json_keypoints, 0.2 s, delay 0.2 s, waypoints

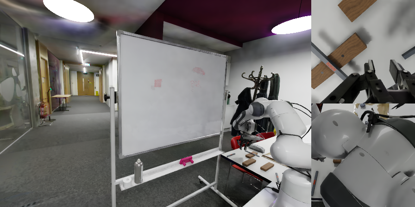R 521 468 75, 2 3 -100, -77 64 1, 32. Camera -859 -121 665, 49 86 -13, 87 -49 4
{"arm": {"points": [518.9, 464.1, 194.5, 540.9, 451.0, 74.4, 500.9, 484.6, 74.7]}}

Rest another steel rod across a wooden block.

{"arm": {"points": [454.2, 496.9, 187.1, 463.2, 472.4, 67.1, 448.2, 522.4, 67.1]}}
